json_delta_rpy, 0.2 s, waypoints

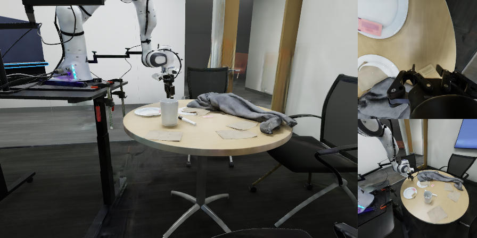R 496 224 46, 5 5 -100, -41 91 3, 73. Camera 618 -1175 332, -4 95 -29, 100 4 0

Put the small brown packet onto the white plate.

{"arm": {"position": {"x": 12.8, "y": 13.5, "z": -11.0}, "rotation": {"roll": 0.1, "pitch": -0.7, "yaw": 15.0}, "grip": 0.89}}
